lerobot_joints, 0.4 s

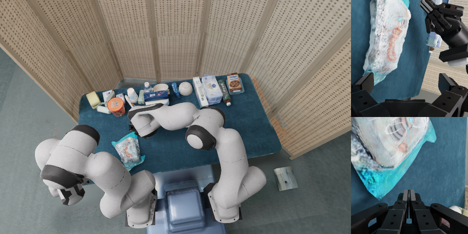R joints 25 41 32 -106 93 175 97, 427 317 75, 11 70 -71, 12 70 71, 2. L joints 32 17 42 -151 -50 91 30, 208 403 114, 51 -79 -34, 32 -19 93, 85. Camera -96 45 1225, 47 -2 -88, -5 -100 0
{"right_j1.pos": 25.4, "right_j2.pos": 40.7, "right_j3.pos": 32.0, "right_j4.pos": -106.3, "right_j5.pos": 92.8, "right_j6.pos": 175.3, "right_j7.pos": 97.1, "right_grip.pos": 2, "left_j1.pos": 32.2, "left_j2.pos": 16.8, "left_j3.pos": 42.1, "left_j4.pos": -151.2, "left_j5.pos": -50.4, "left_j6.pos": 91.0, "left_j7.pos": 30.3, "left_grip.pos": 100}

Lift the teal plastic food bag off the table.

{"right_j1.pos": 25.2, "right_j2.pos": 40.6, "right_j3.pos": 32.1, "right_j4.pos": -106.3, "right_j5.pos": 93.0, "right_j6.pos": 175.2, "right_j7.pos": 96.8, "right_grip.pos": 0, "left_j1.pos": 32.0, "left_j2.pos": 16.9, "left_j3.pos": 42.2, "left_j4.pos": -151.1, "left_j5.pos": -50.4, "left_j6.pos": 90.8, "left_j7.pos": 30.6, "left_grip.pos": 100}
